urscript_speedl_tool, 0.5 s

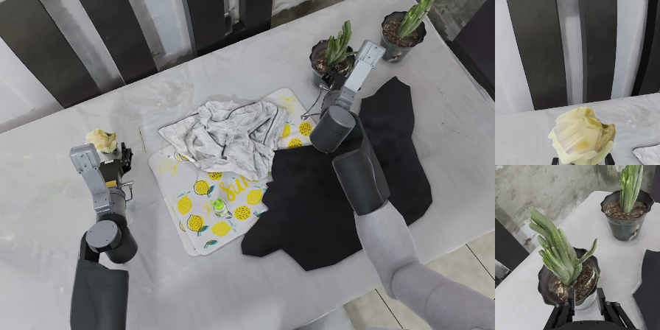R 231 828 535, 25 52 82, 87 25 -43, 27. L -325 867 342, -26 42 87, 96 0 28, 61. Camera 973, 0 94 34, 100 0 0

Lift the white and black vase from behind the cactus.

speedl(in_tool([-0.062, -0.054, -0.173, 0.69, -0.03, -0.56]), a=5) # right
rq_move(45) # right
speedl(in_tool([-0.001, 0.000, 0.015, 0.01, 0.00, -0.01]), a=5) # left
rq_move(255) # left
